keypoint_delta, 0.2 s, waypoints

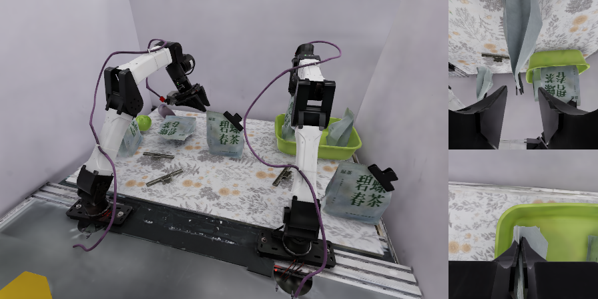R 313 359 946, 13 59 80, 98 3 -19, 1. L -84 364 820, 42 91 -6, 24 -5 97, 42. Camera 576, 0 57 82, 100 1 0

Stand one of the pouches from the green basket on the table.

R497454489508478514500478515 L500500500499500496501499505
